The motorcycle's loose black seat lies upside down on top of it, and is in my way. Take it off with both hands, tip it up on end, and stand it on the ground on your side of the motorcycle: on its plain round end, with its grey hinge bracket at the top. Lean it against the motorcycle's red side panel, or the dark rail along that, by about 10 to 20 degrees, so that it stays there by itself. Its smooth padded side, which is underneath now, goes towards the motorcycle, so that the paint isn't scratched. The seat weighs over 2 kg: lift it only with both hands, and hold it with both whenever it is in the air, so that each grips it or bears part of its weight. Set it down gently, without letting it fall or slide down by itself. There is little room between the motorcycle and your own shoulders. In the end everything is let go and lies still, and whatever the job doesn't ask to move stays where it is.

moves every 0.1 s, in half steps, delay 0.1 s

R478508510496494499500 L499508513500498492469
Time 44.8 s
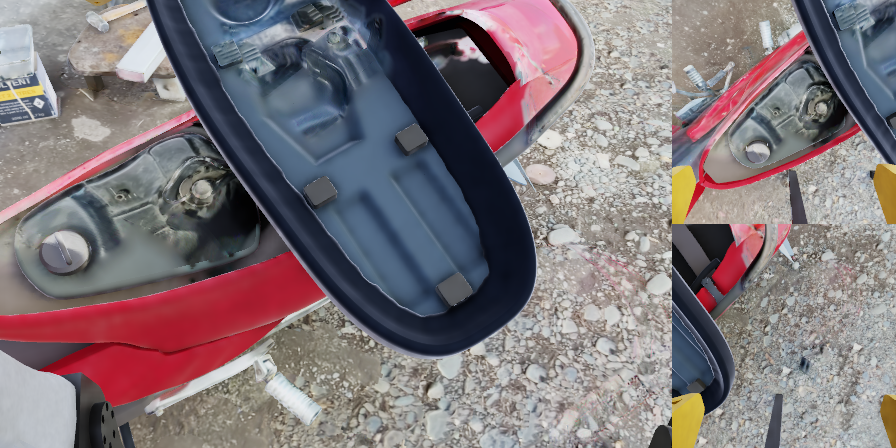C550 R582555348503588547600498496093 L445556355502588547600499497093

R456514520491488498500 L499516525498498484469
R434524531488480495500 L501524541498498476483
R430528534486480494500 L500530554497498468500
R440522531488486493500 L504524553499498467500
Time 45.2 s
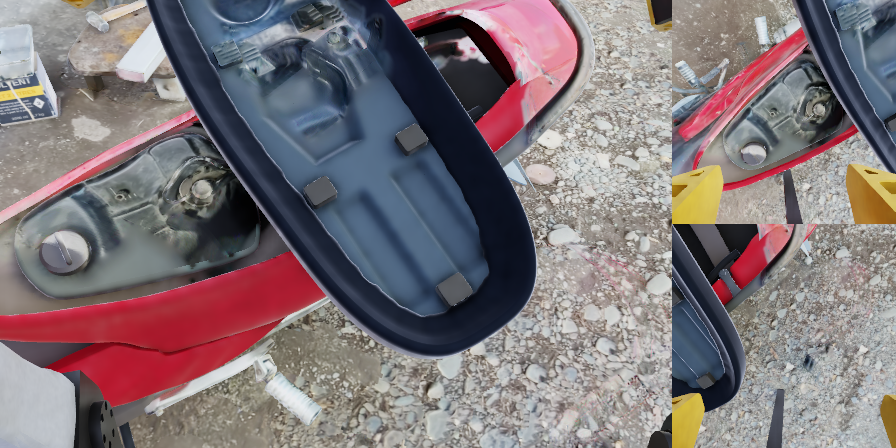C550 R574558351498590543600499507093 L444559358506589545600494499063

R443520532490488492500 L508520554501498466500
R441516535492486492500 L511518557503498464500
R443512532493486491500 L511514555505498465500
R441514535492486492500 L510514559505496465500
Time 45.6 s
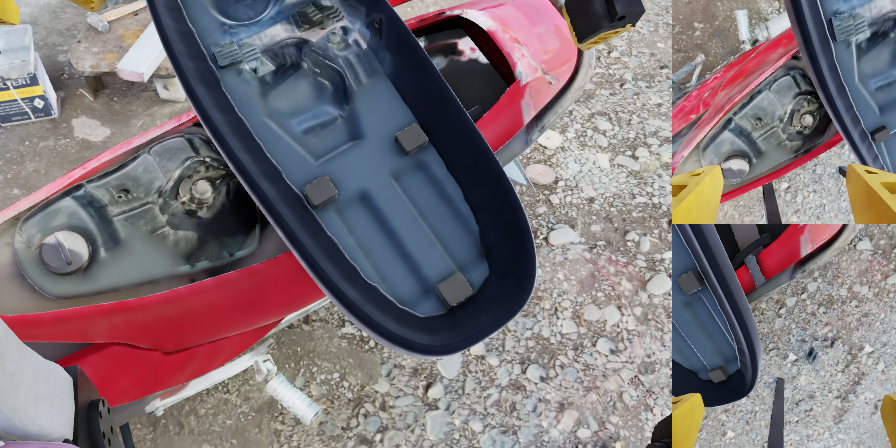C550 R562564356496594535598498519093 L443565365518589541598480501063

R439518535492486492500 L509512562505496465500
R441520535492486492500 L511512561505496465500
R440526531489484491500 L510514566505496464500
R439528533489484491500 L510514568506494463500
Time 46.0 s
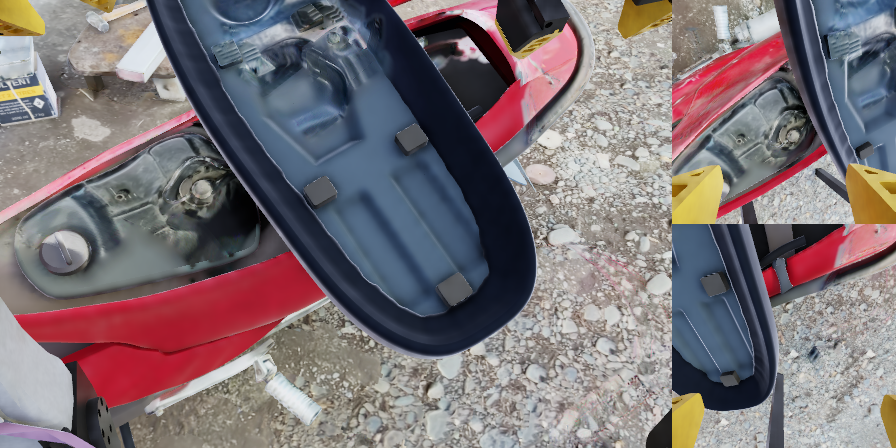C550 R551569362495596528596496529093 L444571372529587540594467504063

R441528533492484492500 L510510568507494465500
R442536530490484492500 L511514570507496465500
R444540530490484492500 L512516573506496467500
R446538531492484492500 L511518572506496467500
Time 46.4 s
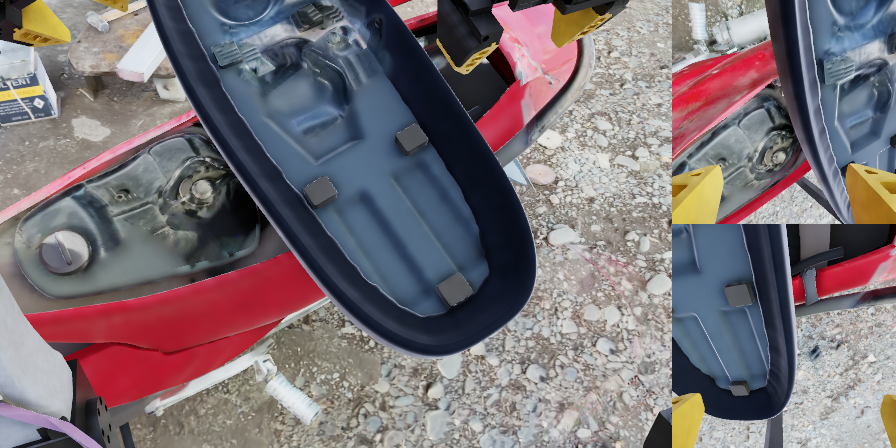C550 R541576367495598521592496539093 L444577381539583540589454507063

R450544530492486492500 L512522573504496470500
R458546528494488493500 L515520569505496474500
R468542527496488495500 L516516564506498476500
R473534524499490496500 L517510555507498479500
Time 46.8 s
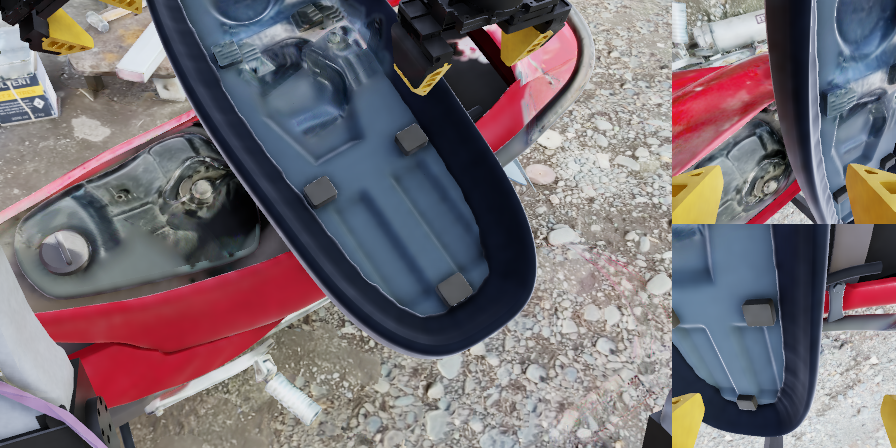C550 R533585371496599515589497545093 L444584390547579540583446510063

R481522520501492496500 L514500544507500481500
R483520515501492498500 L516498537506500486500
R487520512501492496500 L518496535507502488500
R490522509501494496500 L519500532505502488500
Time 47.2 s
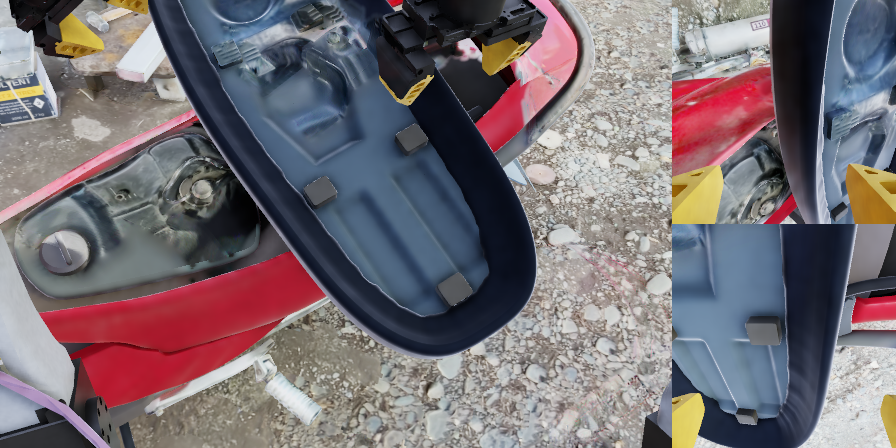C550 R530589373496599515588497547093 L444587395549577541581442511063

R493526504498494494500 L521500530503502489500
R494532502496494495500 L518502528503502489500
R496534501494494493500 L518500526503502489500
R496534501494494493500 L518500526503502489500
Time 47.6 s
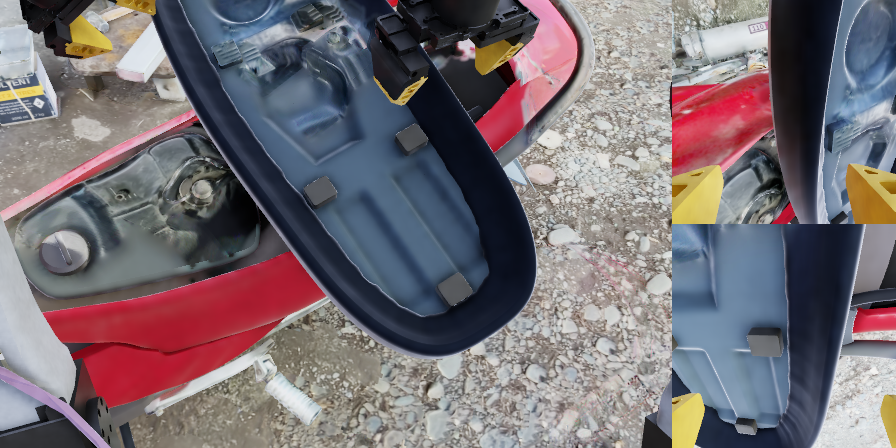C550 R529590375495599516588497548093 L445589398550576542580441511063

R498530501494494493500 L517498522504502491500
R499524496495496495500 L515494519504502491500
R498520494496496495500 L514490515504502491500
R500518494496496495500 L514490513504502491500
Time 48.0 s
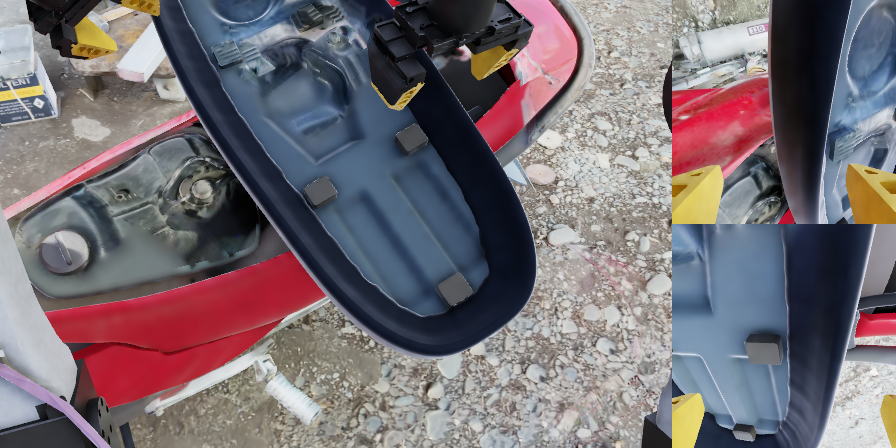C550 R529592375495599516588497548093 L446590400550576542580441511063

R500514494496496495500 L513492511504502491500
R500510494496496495500 L513492511504502491500
R501510496496496495500 L511492509502502493500
R501510496496496495500 L508494506501502496500
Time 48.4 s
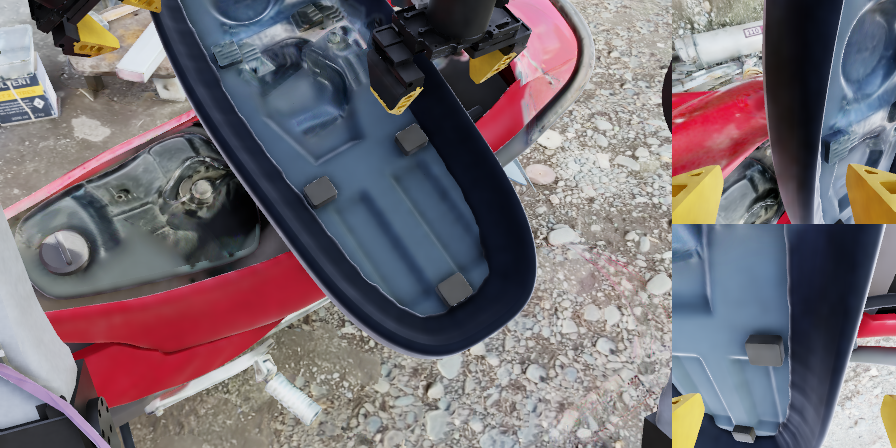C550 R528593375495599516587496549093 L446590401552574543578439510063

R503508497 L505496503
R503506497
R503502495
R501500498 L499502496
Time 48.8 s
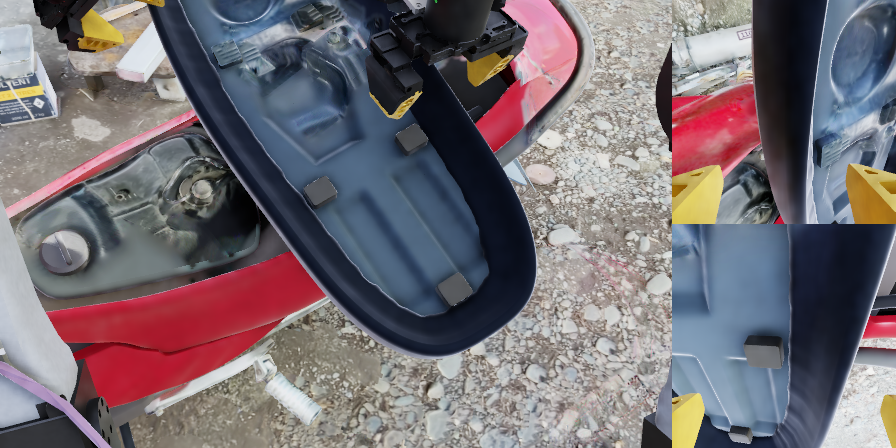C550 R528595375497599515586495550093 L447589402554573543578438509063

L499504496
L499502496
L499502498
hold
hold
L501502496
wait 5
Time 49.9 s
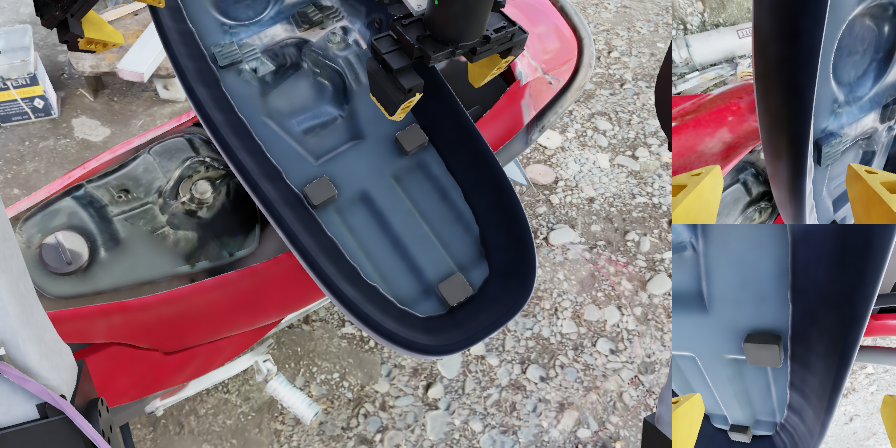C550 R529595375497599514586495550093 L448589402554573543577437510063

R499514502 L510514508
R500530506 L521524515
R500546508 L527536522
R499552511 L523544525
R498544517 L513546523
R495538520505500505500 L506542521
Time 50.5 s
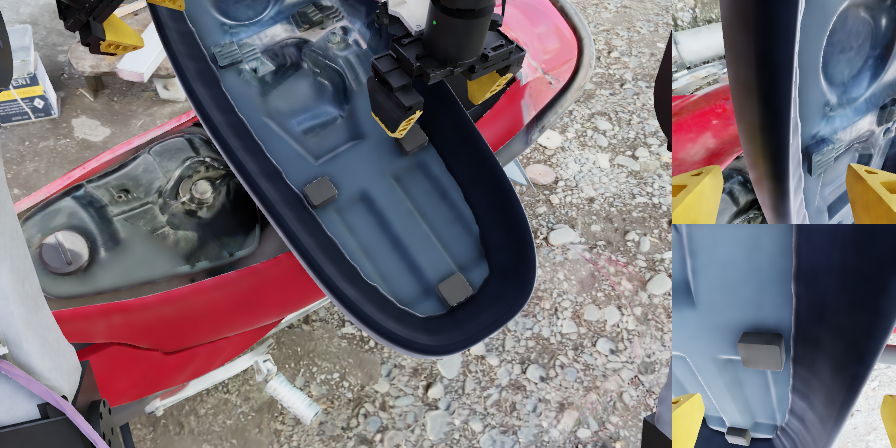C550 R529600374499599511586496550093 L453591403555573541577437509063

R497532519507500504500 L501534520
R497530518505502505500 L501532520
R498530517 L503532518
R498522515 L500530515
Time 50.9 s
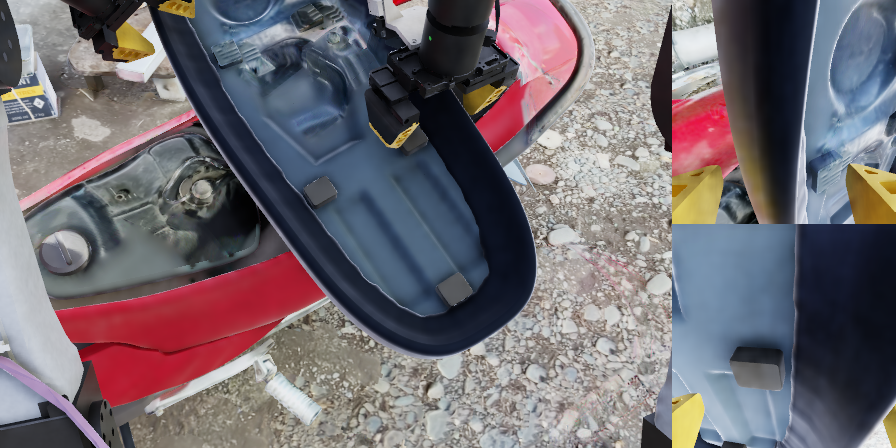C550 R529604375498599512586495550093 L455594405555573541577437509063

R500524515 L499528513
R499524513 L500528515
R499526513 L500530515
R501522510 L499528511
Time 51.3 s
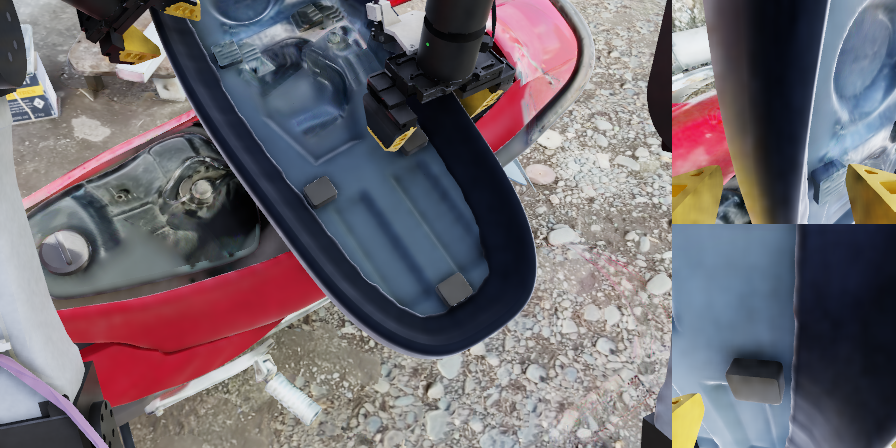C550 R528606375498599512586495550093 L456596406555572542577437509063

R501518510 L496526509
R501512510 L494520508
R501512510 L493520506
R502512508 L493518506
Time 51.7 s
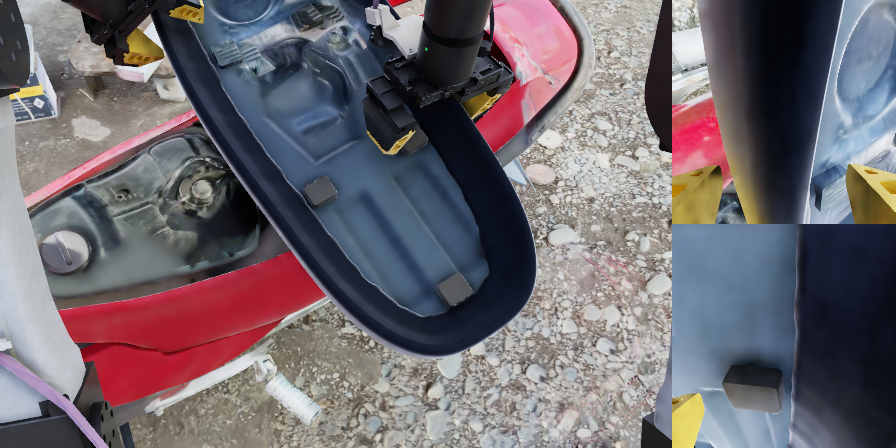C550 R528607376498599512586495550093 L456597407555573541577437509063

R502512508 L493520506
R500508506 L493516506
R500504506 L495510504
R499500504 L497504503
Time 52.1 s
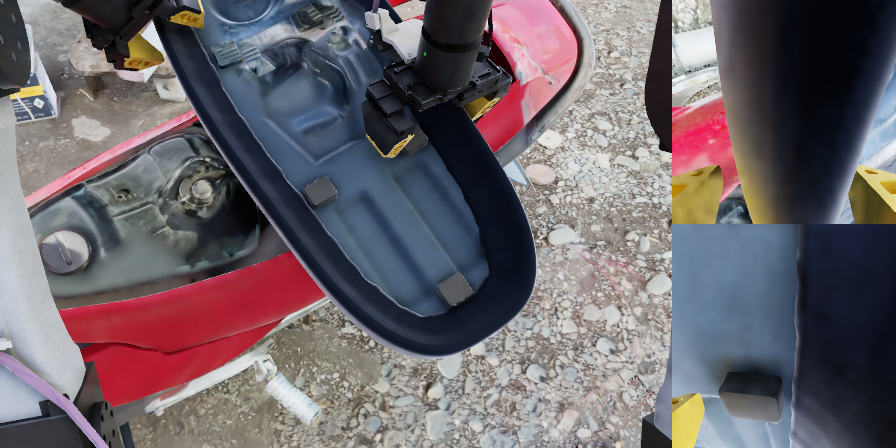C550 R528608376498599513586495550093 L456599407554573542577437510063

hold
hold
hold
R502500499500500500470 L501500498499500498460
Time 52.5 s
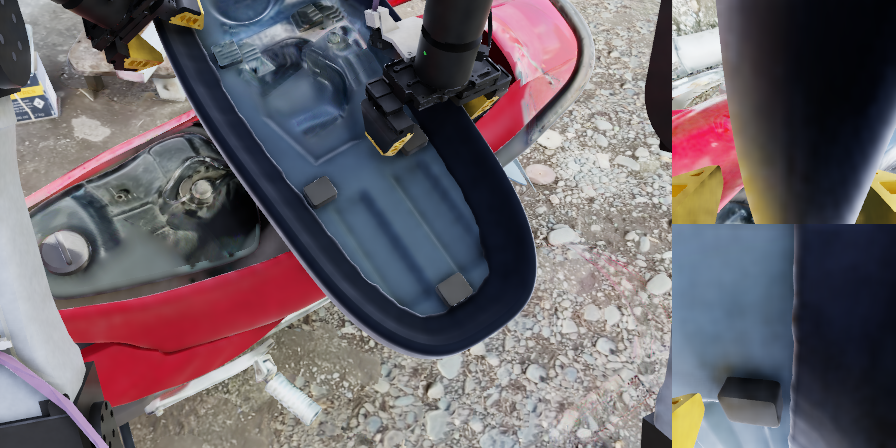C550 R528608377497599514586495550093 L455599408553573543578438509063

R502502499500500500470 L501500498499500498460
R500500500500500500483 L501498498499500498460
R495500497499504502486 L501498498499500496460
R497500497499504502486 L501498498499502498460
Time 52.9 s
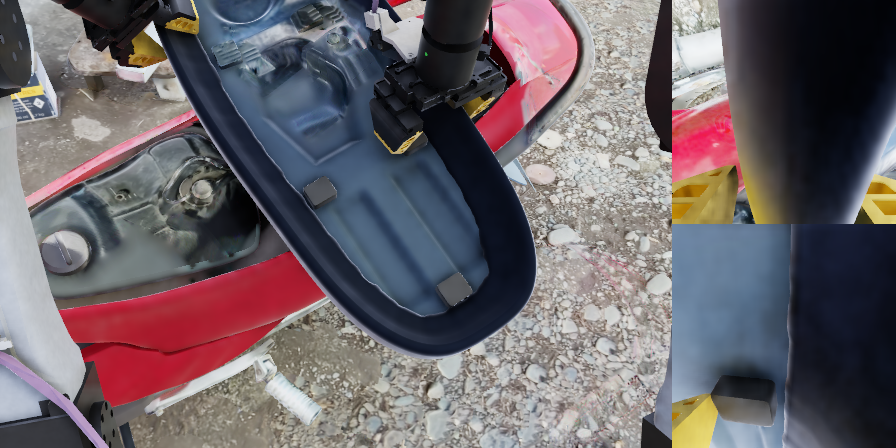C550 R529608377499599515585493552078 L455600408553574543578438510046

R497500497499504502486 L501498498
R497500497 L503498497
R497500497 L503498497
R497500497 L501498498
R497500497
hold
L503498497
L503498497
L501498498
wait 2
L503498497
L503498497
L501498498
R498494499 L501492498
R500488500500500500490 L501486498
R500476500 L501474498499500498490
R500462500 L501460498
R500446500 L503446495
R500432500 L503432495
R502422499 L505422495
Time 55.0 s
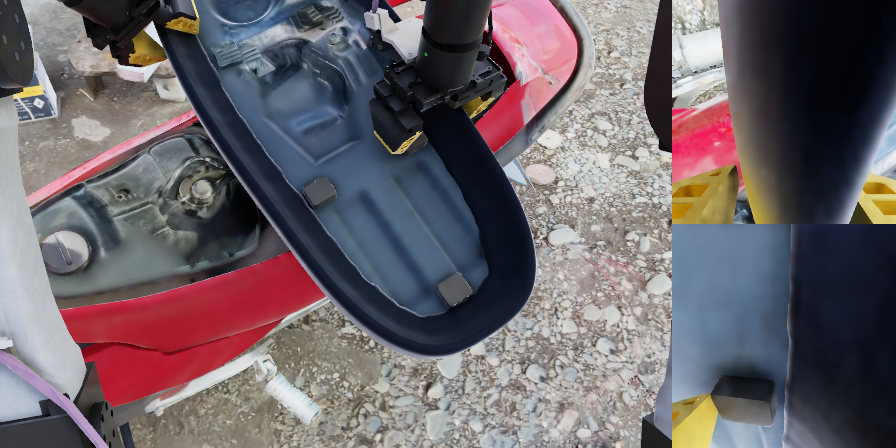C550 R529608377499599514585494552078 L455599408551575542579440511045

R502414501 L506414492505502495490
R505414505508498500490 L508412492507502494490
R507414511512498499490 L509408495511502493490
R507418519518498497490 L509410502515502494490
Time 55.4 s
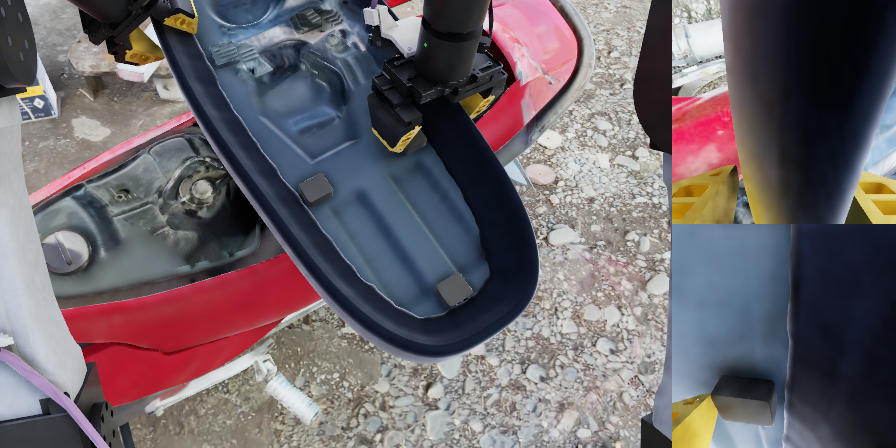C550 R528606374498600507586498551078 L455599406550578538580442515045

R509422525520498497490 L510410508519502493490
R508424529522498498490 L509410512521502492490
R508424531522498498490 L509410512521502492490
R508424531522498498490 L509410512521502492490
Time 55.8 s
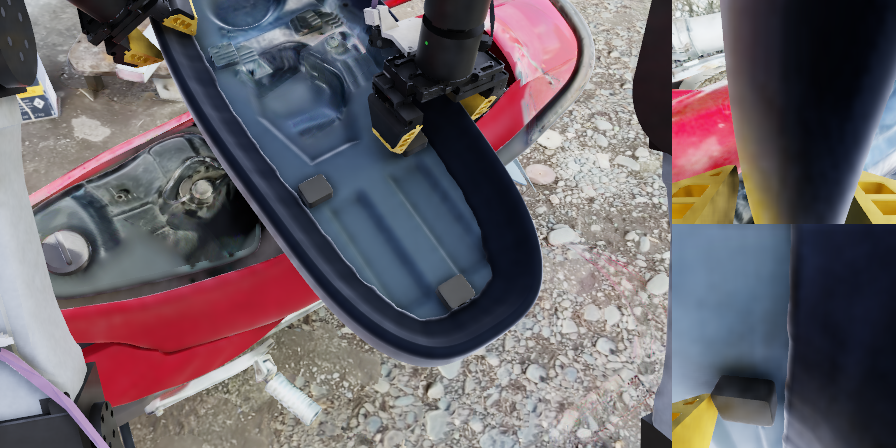C550 R528606373498600505586499551078 L455599405550579536580442516045

R508424531522498498490 L509410512521502492490
R507428531524498498490 L510412514521502492490
R505438534525498499490 L509420516523502494490
R505448532523498500490 L508432514521502494490
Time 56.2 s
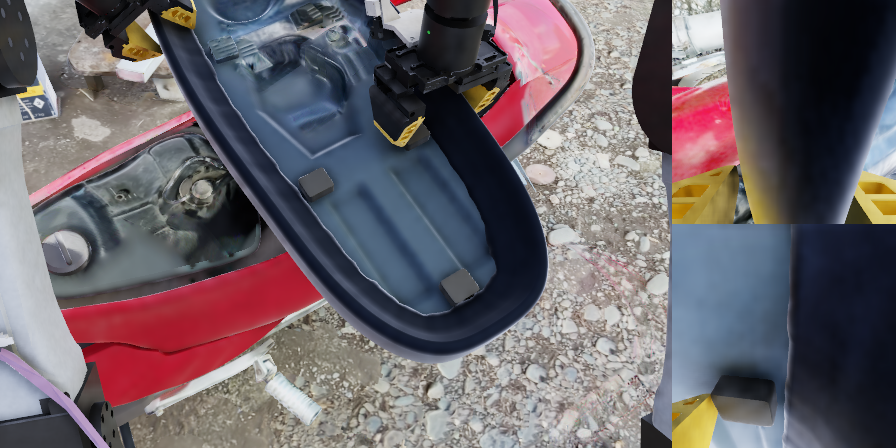C550 R528602373498600505586499551078 L455596405550578536580442516045

R504458524518498499490 L507444509517502493490
R503466518516496500490 L505452505515502496490
R500472516515496502490 L505458503514502496490
R501478512513498501490 L504466501512502497490
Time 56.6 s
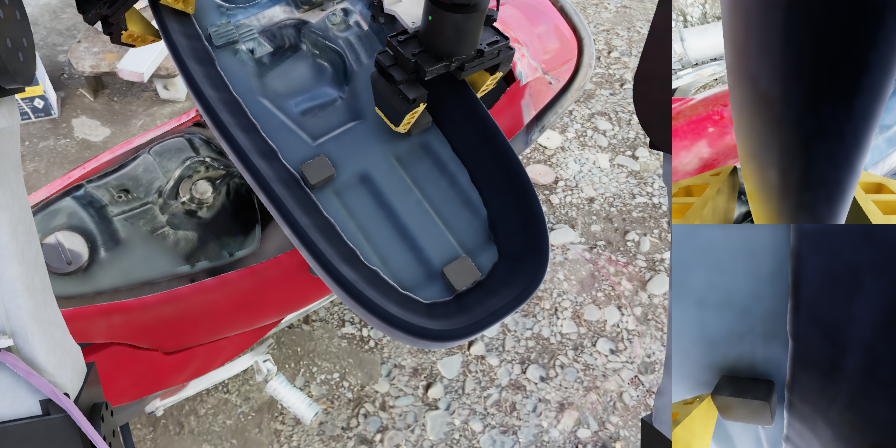C550 R528599375499600509586496551078 L455592407551576540579440514045

R499486513509498502490 L505478503507502496490
R499494511506498500490 L505492503505504496490
R498502509 L503502503
R498506507 L502506501
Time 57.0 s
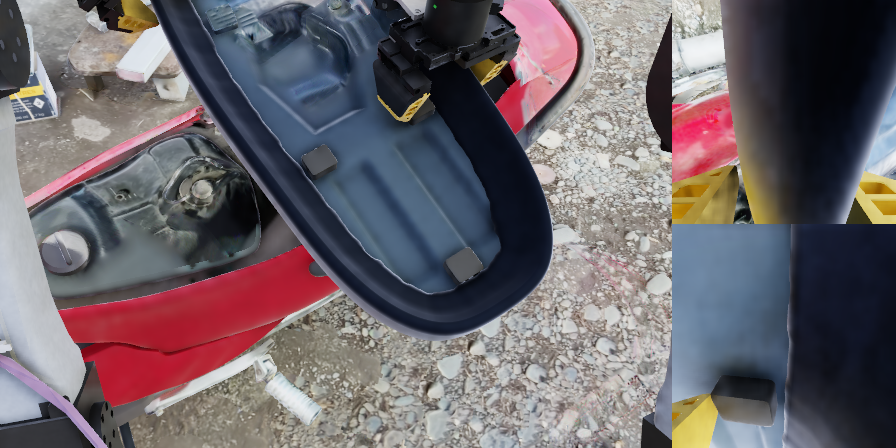C550 R529596375499599513585494552078 L456587407551575543579440511045

R498506507 L504506501
R498506507 L502506501
R497506505 L504508499
R497506503 L504508499
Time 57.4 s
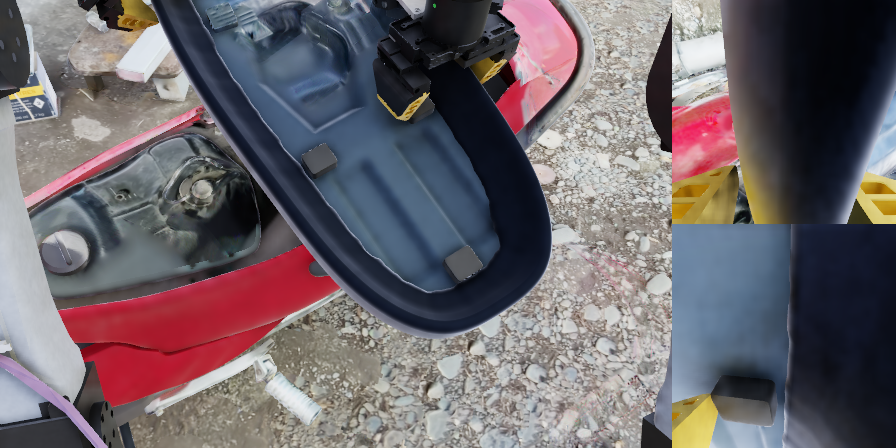C550 R529596376499599514585494552078 L456587407551574543579439511045

R499506502 L504508499
R499506502 L504508499
R499506502 L504508499
R498504501 L504508499
R498506501 L504508499
R498506501 L504508499
R498506501 L504508499
R498506501 L504508499
R498504501 L504508499
R510506497501500502490 L515500494498502501490
R521508492502500506490 L528494488501502504490
R541510483505498509490 L548484479504500507490
R560506471509500512490 L566472467507500511490
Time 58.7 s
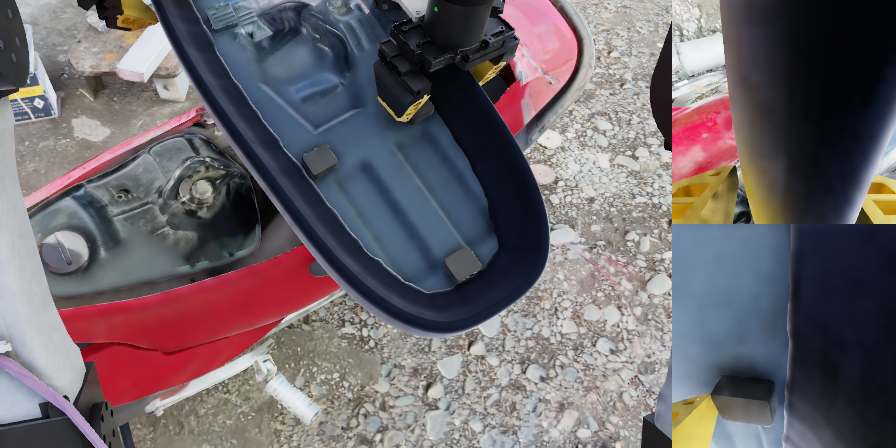C550 R529598377497599515585495552078 L456587407551574543579439510046

R572500461512498513490 L579458454512496513490
R569492463517498516490 L577438448517494516490
R554488479521494515490 L560430453521492517490
R546496487524494518490 L552434457526492518490
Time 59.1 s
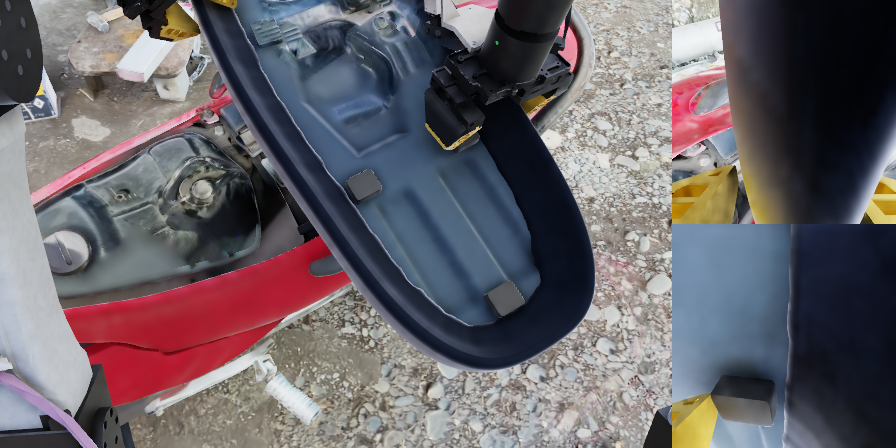C550 R542601369493598516587498550078 L470586401550576542582443507046

R545508492526494518490 L552444457526490518490
R550520486526494518490 L555454452526490520490
R536514494520494513490 L540464464521492515490
R535514499523494515490 L538464465523492515490
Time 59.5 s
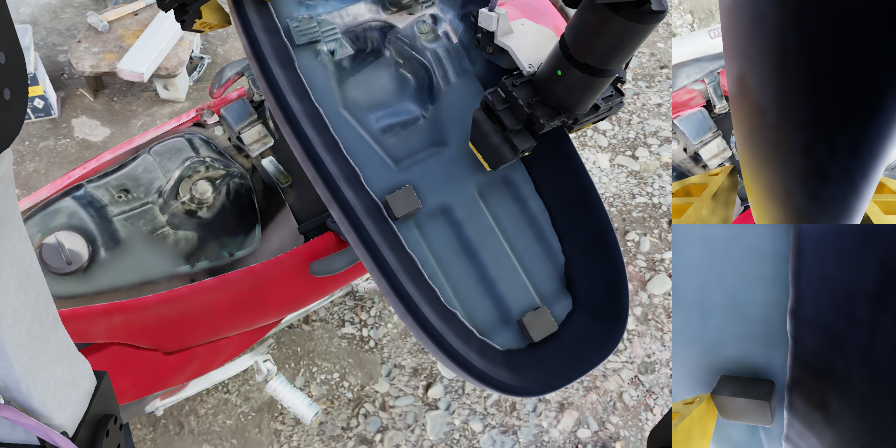C550 R551602363486596523587501550078 L481581394544576548585448503046

R535516505527494515490 L542462464529492517490
R544524500531494516490 L552460455532490520490
R533512506528494513490 L538460465529492515490
R532514510531496514490 L539462467533492516490
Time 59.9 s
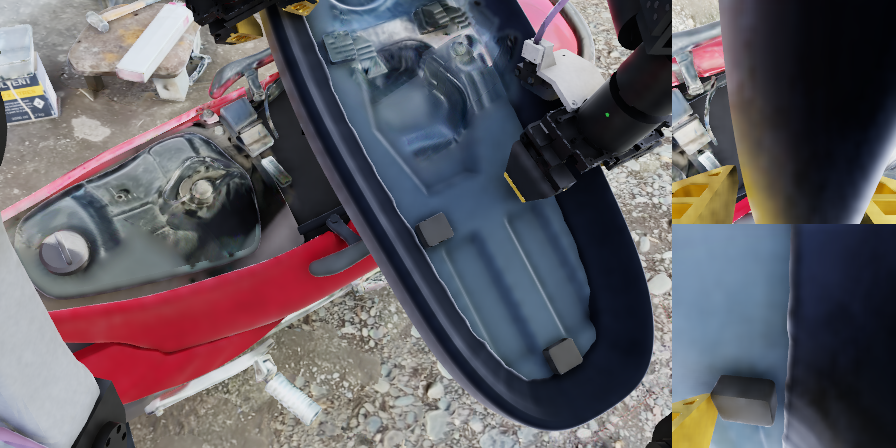C550 R559607357480594528587503550078 L490580387540576551588453501046

R533520516533496514490 L540464466536492517490
R541532512538494517490 L552468457540492518490
R530518519533496514490 L537466469535492515490
R529520523535496513490 L537472469537492515490
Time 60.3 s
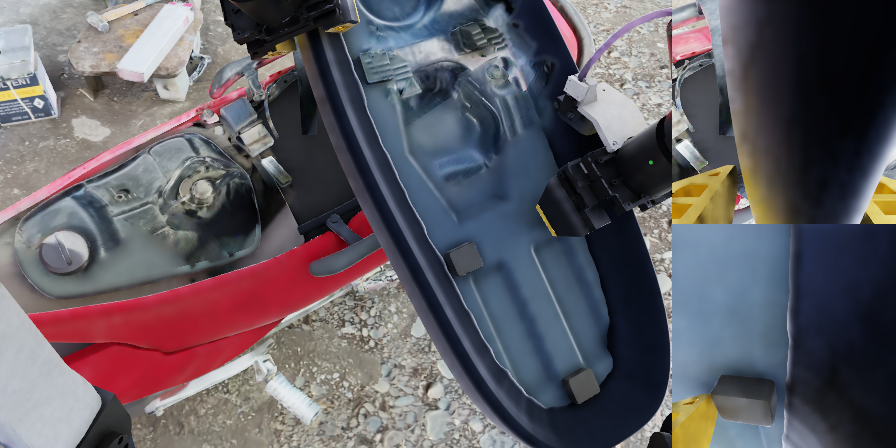C550 R567613352475591534586505550078 L499580380536574556591458497046

R530526527537496515490 L539472467540492516490
R539536522542496517490 L550476457545494519490
R530520525537498515490 L539474469540494516490
R526524526537498513490 L537480467539494514490
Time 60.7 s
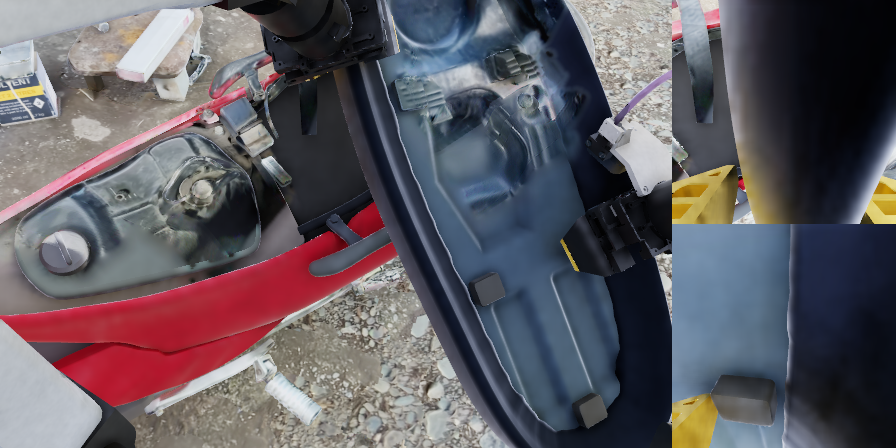C550 R573621348471586541586505550078 L508582373532572562593463494046

R525532530539496514490 L536486465542494516490
R532546526542496517490 L546496454547492518490
R522536529535496515490 L532496464540492516490
R518540526533496516490 L528504465537492515490
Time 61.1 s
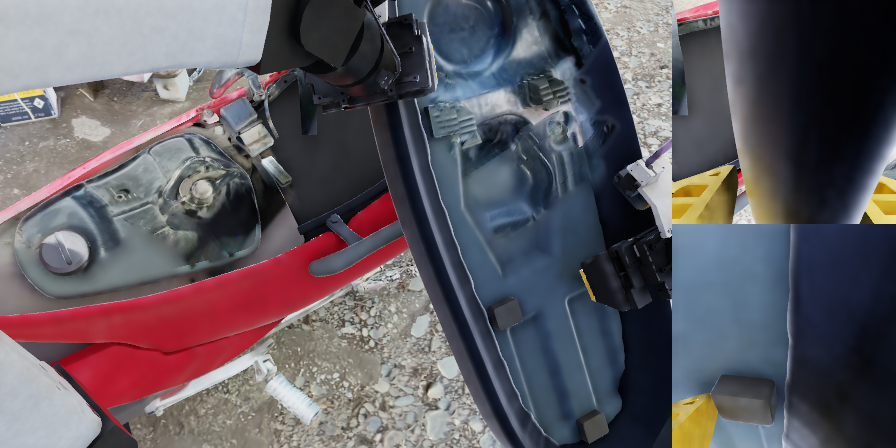C550 R579628345468580550587504550078 L516585367530566568594468490046

R515546525533496516490 L529508463538494517490
R520560521536498519490 L537518455540494518490
R512544520531498516490 L528512465536494517490
R511548518529500515490 L527520470533496516490
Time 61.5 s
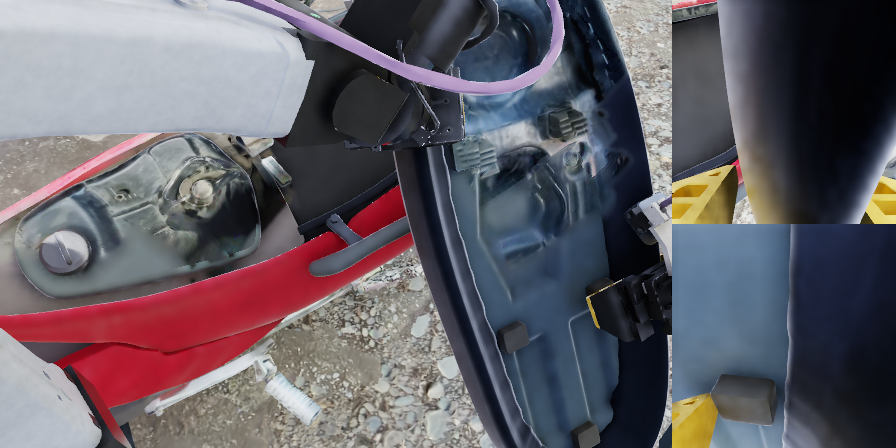C550 R583638344463574556586504551078 L521589361527562574596474487046

R513554517529502515490 L528530472533494516490
R516570512529502517490 L534544466536494517490
R509552510525502514490 L524534473531494514490
R503550510524502512490 L517536472530494512490
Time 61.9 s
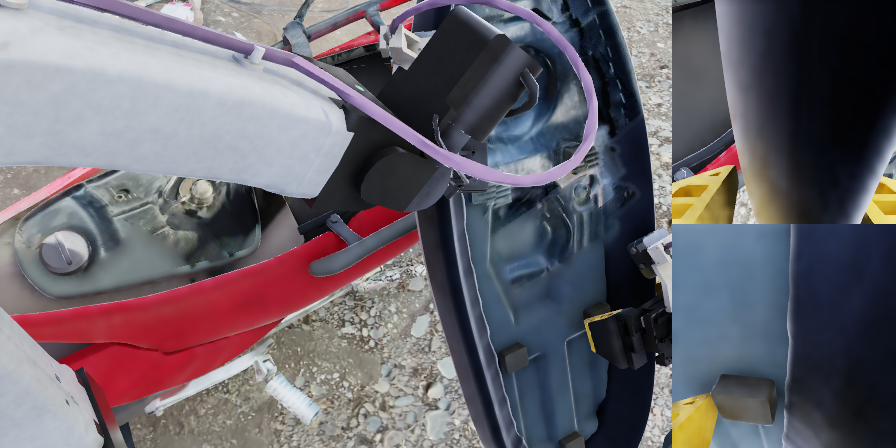C550 R585649343459567561586505551078 L527596356525558577597480483046

R501552512527502513490 L515536473533492514490
R501568510529504515490 L520548468535492515490
R501550512524502512490 L513538473532492512490
R498548515524502512490 L508538475532492510490
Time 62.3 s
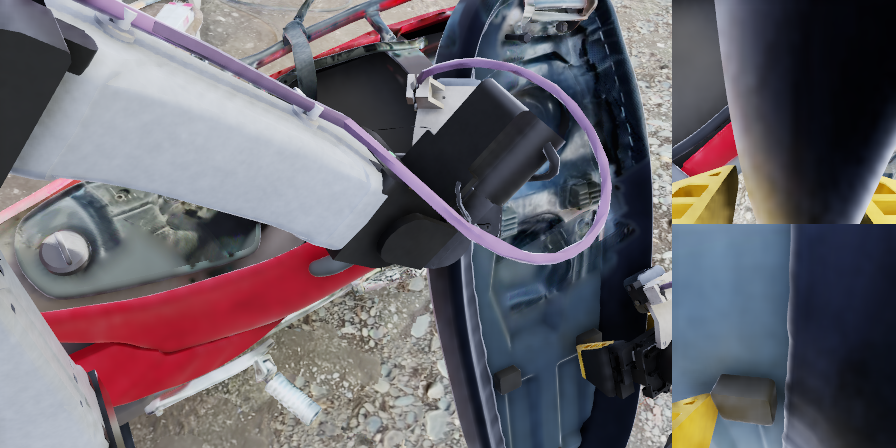C550 R586661341458562566587507550078 L531604353524555580597486480046

R496550516526502512490 L507540473534492511490
R491568513527504515490 L510552468535494513490
R487550506522502513490 L502540470530494512490
R485548504520502513490 L496540472530494510490
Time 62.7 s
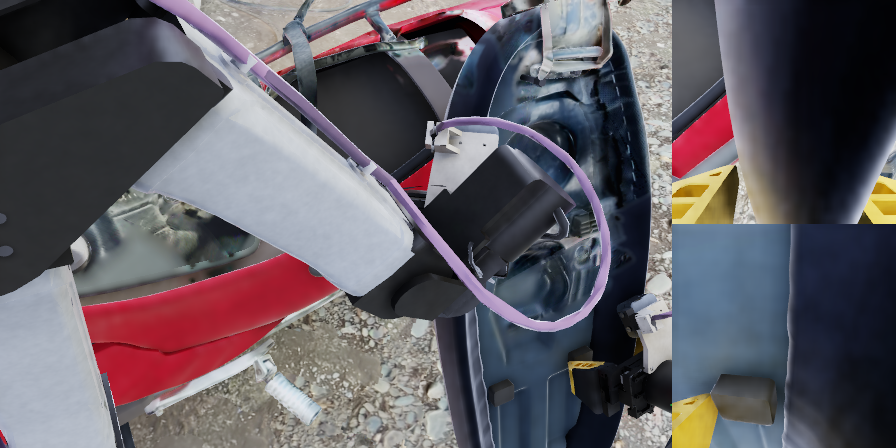C550 R587673341457557570587507548078 L534613351524552582597490478045

R483548507522502513490 L496540472532494512490
R479566506523504516490 L498554469533496514460
R472550497519502516490 L490540472530494512460
R468548496517502516490 L484540471528494511460
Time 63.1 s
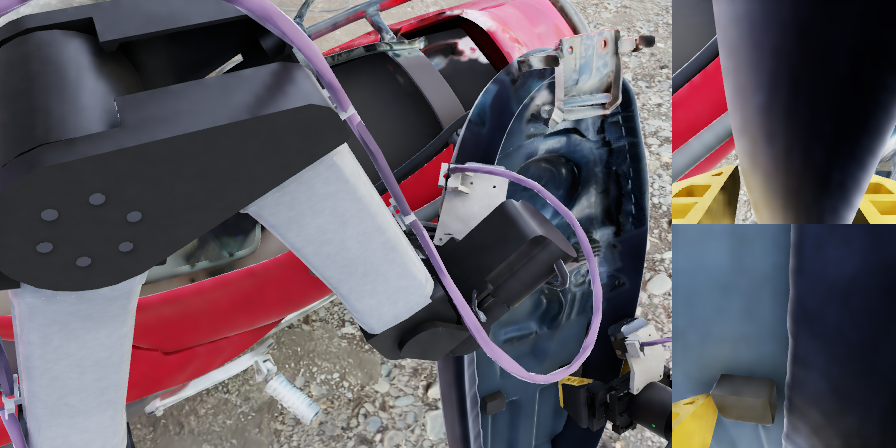C550 R587684342457552574588507546078 L537622349524549584597495475044

R469548500519500516490 L486540471530494510490
R467562501519500516490 L485554469532494512490
R465546495516500514490 L479540470528492511490
R464544495514498515490 L477540469525490510490
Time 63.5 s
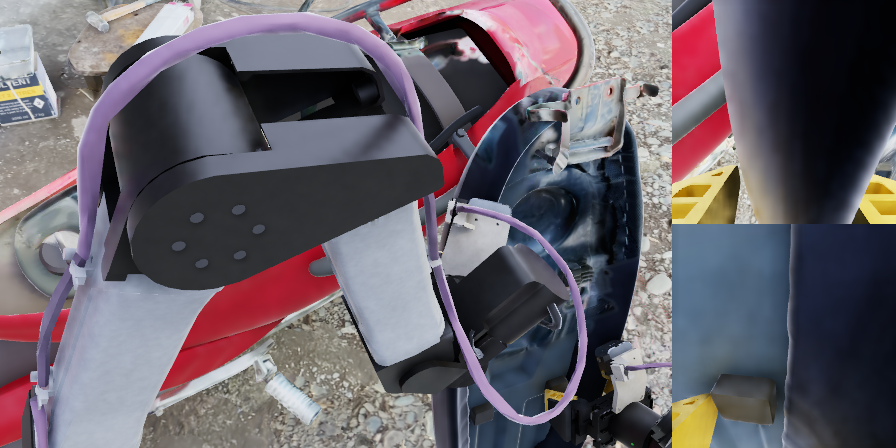C550 R586696342457547577589509544078 L538632348525547585596500472044

R462542498514496515490 L475538468525488510490
R463548500514494515490 L475546468525486510490
R464530497511494511490 L472528472523486508490
R464518497509492512490 L470520473522486506490
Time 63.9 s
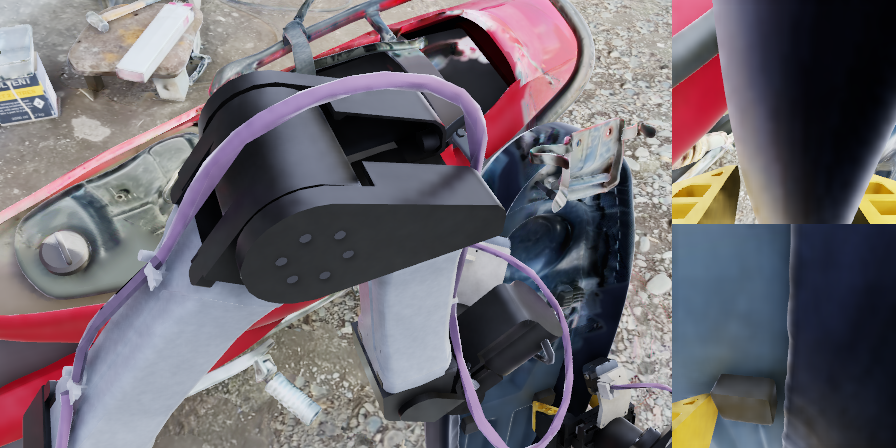C550 R585706342456543579589510544078 L539641347524545586596503472044

R466514499509492510490 L470516473522484506490
R466518499509490510490 L470520473522484506490
R461520492507490511490 L465522472521484507490
R457514487505490511490 L463518471519484507490
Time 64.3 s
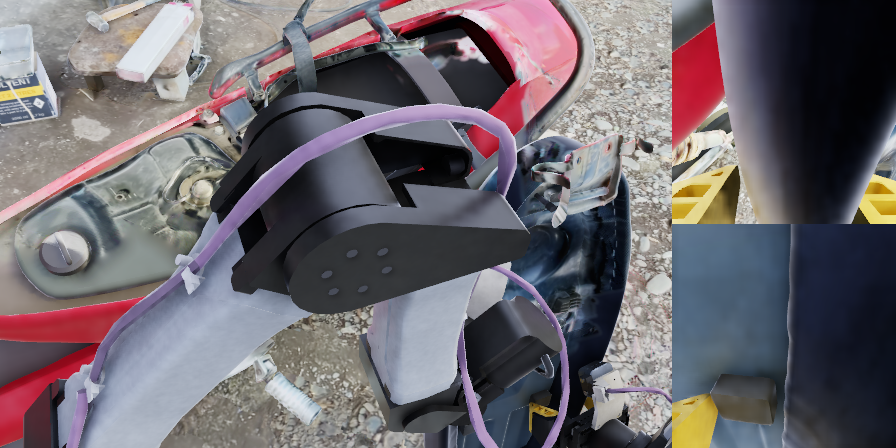C550 R586711344455542579589510545078 L540645347523544587596505472044

R455512487505490511490 L460514469519482507490
R455510487505490511490 L460512469519482507490
R457510487505490511490 L459514470519482507490
R456512485505490509490 L457516470516482506490
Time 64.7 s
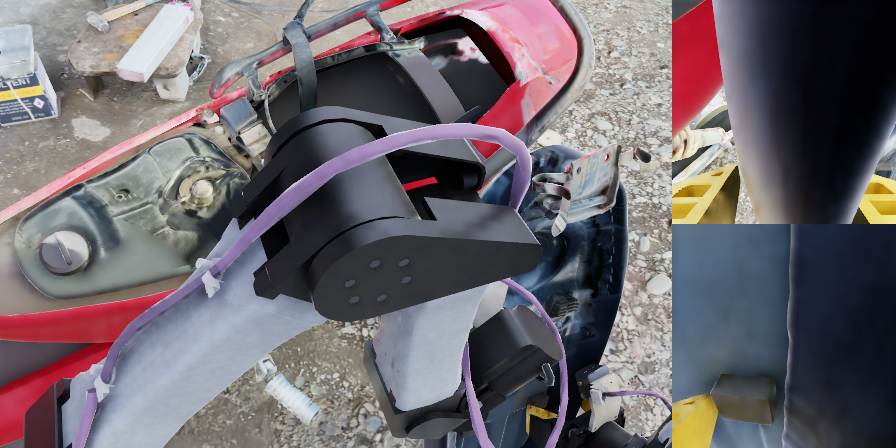C550 R586714345454541579588511546078 L541647347522543587596506473044

R456510485505490509490 L456514468516482506490
R456504483505490509490 L456510468516482506490
R456500483505490509490 L456504468518484505490
R458496484505490509490 L459502470518484505490
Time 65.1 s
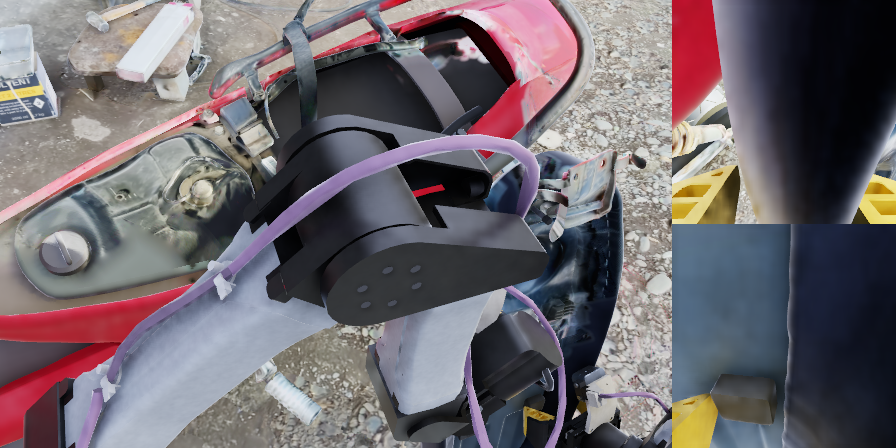C550 R585716345453541578588511547078 L540649347521544588596506474044

R458494484505490509490 L459500470518484505490
R458494484505492509490 L459500470518484505490
R458494483505492509490 L459498470518484505490
R458494483505492509490 L459498470518484505490
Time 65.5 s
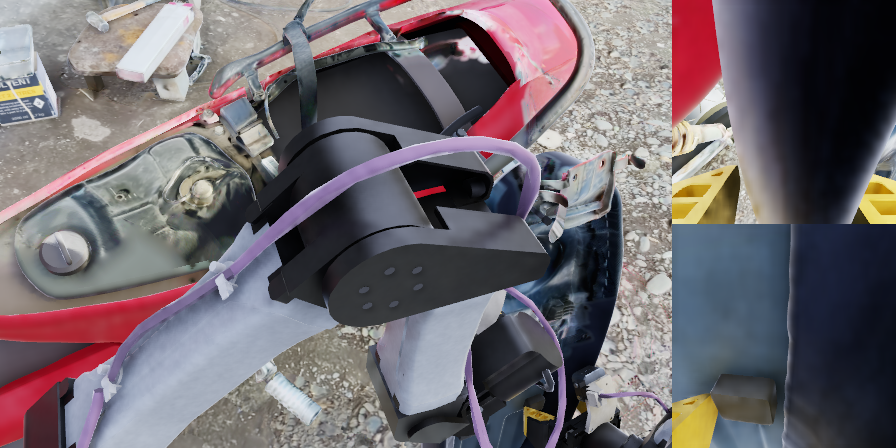C550 R585716345453541578588511547078 L540650347521544588597506474044

R458494483505492509490 L459498470518484505490
R458494483505492509490 L459498470518484505490
R458494483505492509490 L459498470518484505490
R458494483505492509490 L459498470518484505490
R458494483505492509490 L459498470518484505490
R458494483505492509490 L459498470518484505490
R500500500500500500490 L500500500500500500490
hold
L499500496
R492494500506496498490 L488498480506496498490
R490490503508494498490 L484494473510494497490
